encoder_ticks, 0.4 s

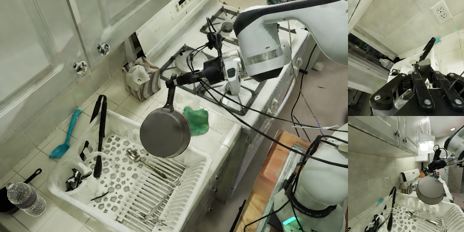R joints -18 -22 -3 -157 100 129 94, 497 -24 303, 78 53 -34, 19 -71 -67, 16. Camera 181 467 929, 31 -50 -81, -85 -52 0
1846,1794,2018,261,3184,3520,3117,16

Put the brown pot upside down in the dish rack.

1865,1929,2008,244,3337,3419,3050,0
